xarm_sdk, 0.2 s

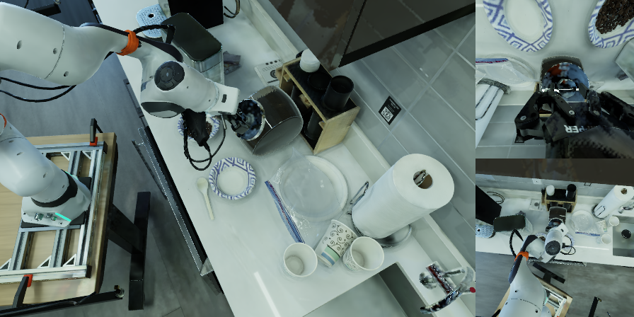R 593 152 166, 49 21 -85, -39 92 0, 61. Camera 544 -410 988, 3 46 -89, 100 -6 0
arm.set_servo_cartesian([593.0, 151.9, 166.3, 179.9, 31.9, -157.4])
arm.set_gripper_position(615)

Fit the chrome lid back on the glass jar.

arm.set_servo_cartesian([591.4, 151.5, 169.4, 179.5, 32.2, -157.5])
arm.set_gripper_position(608)
